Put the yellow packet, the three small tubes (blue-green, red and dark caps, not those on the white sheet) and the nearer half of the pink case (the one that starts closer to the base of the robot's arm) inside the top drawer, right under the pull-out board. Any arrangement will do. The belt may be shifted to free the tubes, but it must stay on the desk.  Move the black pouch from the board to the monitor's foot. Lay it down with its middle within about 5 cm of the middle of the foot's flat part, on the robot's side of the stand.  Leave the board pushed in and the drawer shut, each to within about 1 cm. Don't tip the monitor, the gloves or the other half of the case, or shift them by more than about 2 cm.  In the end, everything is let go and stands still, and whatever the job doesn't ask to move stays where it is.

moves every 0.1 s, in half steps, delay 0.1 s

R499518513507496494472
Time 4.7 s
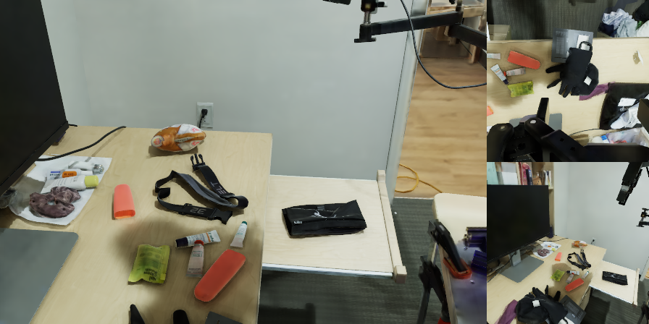C531 R523537392481596480492478403088e649479366

R499536523514492486472
R499560540524488478474
R497576550531484472485
R493564545527486476495
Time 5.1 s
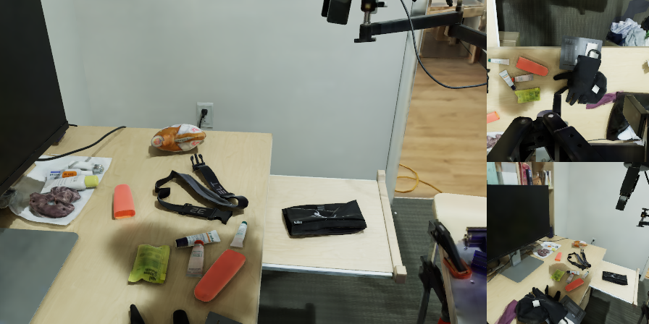C531 R524542395488598486494485401062e646477366

R489566549529486477500
R488570556531484476500
R490556550527486481500
R491562553528486479500
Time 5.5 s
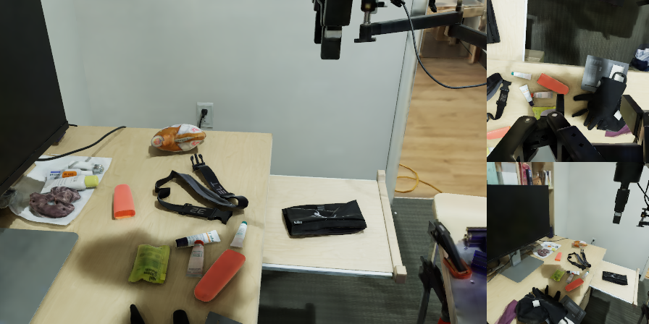C531 R523554401504600501500501400059e636472367

R492566557530484475500
R494554552525486480500
R491562553528486479500
R492568557531486478500
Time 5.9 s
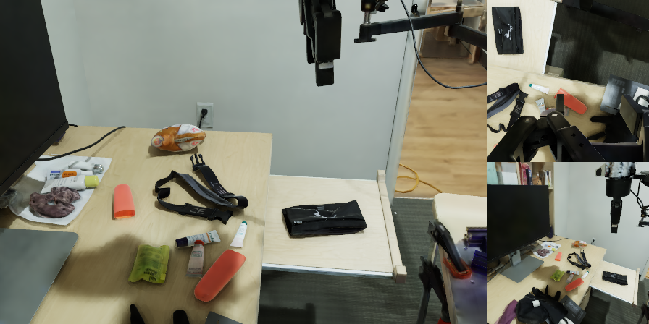C531 R523562407513598512507511401059e627469367

R493556549525488480500
R495562550528490479500
R495566554531488478500
R494554547526490483500
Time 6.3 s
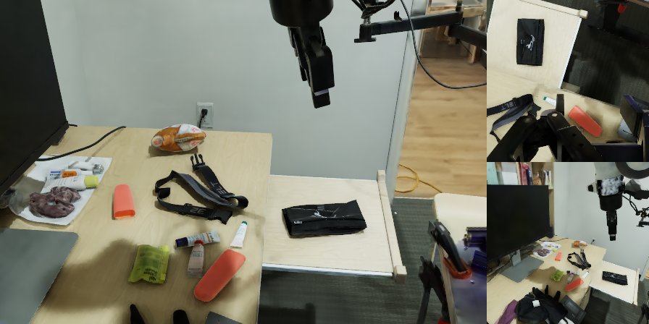C531 R523572414525593528518524405059e616467368

R496562548527490481500
R498568553531488478500
R496556546526490483500
R498564547525488482500
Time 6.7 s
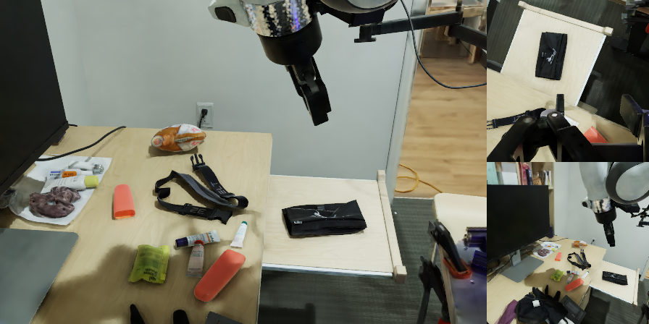C531 R524580420532586540526533409059e607466369

R499568549523484481500
R499556545519486484500
R502564544512478487500
R503570546505470487500
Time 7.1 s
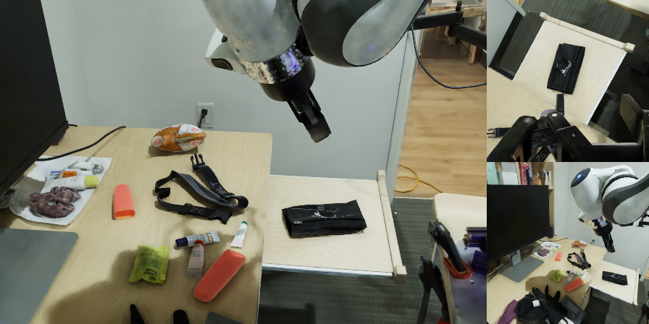C531 R525589426537577552537538416059e596467371

R504560543502472490500
R512564546498470488500
R513568548496464488500
R512558544496468490500
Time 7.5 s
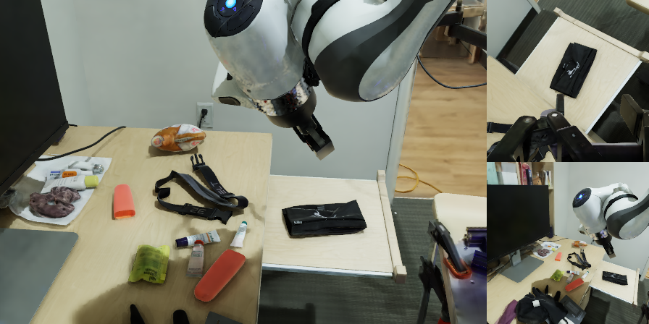C531 R526599431534574558552537423059e589468374

R517566544496466488500
R518570546495462485500
R516562539496468488500
R520568541495466487500
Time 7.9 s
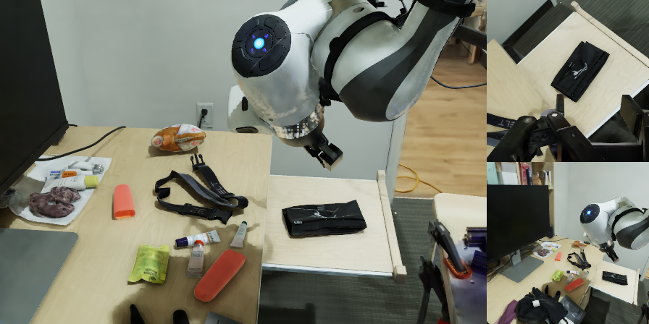C531 R529608438528572564567533433059e584469377

R520572545495464487500
R516562539494468489500
R522568541495468487500
R522572541495466487500
